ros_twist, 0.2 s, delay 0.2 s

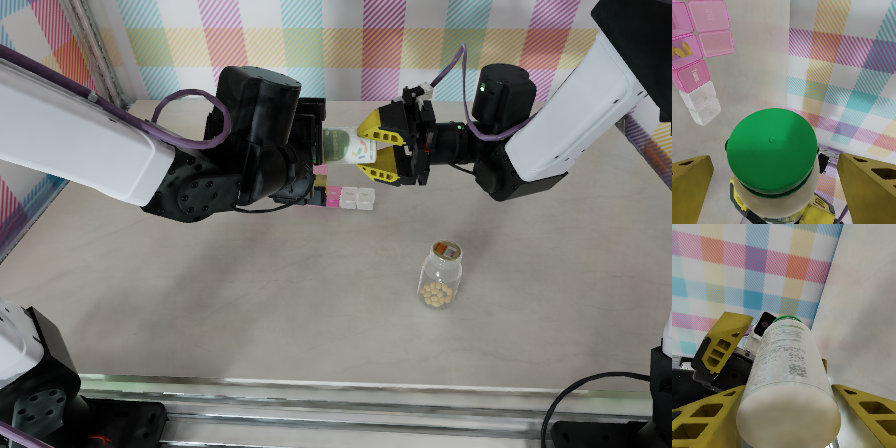R 337 -5 161, -9 100 -1, 19 1 -98, 49. L 331 57 162, 87 -33 -38, 40 1 91, 79. Camera -150 5 479, 72 5 -69, 5 -100 -1

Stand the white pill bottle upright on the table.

right_twist: {linear: {x: -0.005, y: -0.001, z: -0.010}, angular: {x: -0.02, y: 0.04, z: 0.00}}
right_gripper: {position: 0.039}
left_twist: {linear: {x: 0.004, y: -0.030, z: -0.002}, angular: {x: 0.01, y: -0.01, z: -0.01}}
left_gripper: {position: 0.079}
